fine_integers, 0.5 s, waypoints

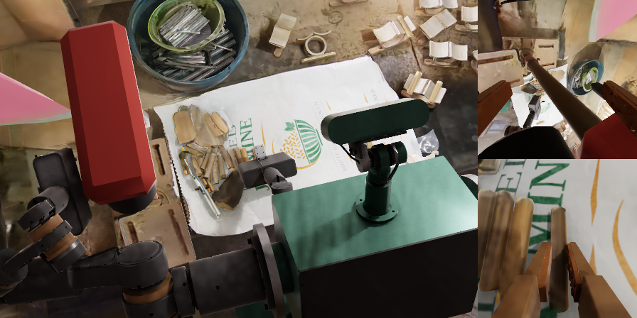R 389 95 20, 59 3 -81, 6 -100 0, 11. L 258 499 496, 48 -5 -88, 88 4 48, 72. Camera -146 279 1524, 34 -8 -94, -23 -97 0
38860,9462,1953,-29698,-823,-9647,1076,25774,49942,49556,18881,19487,4265,7192

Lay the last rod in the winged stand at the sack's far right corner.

38901,8730,6282,-29706,-803,-9656,475,25755,49950,49543,18891,19485,4284,7190
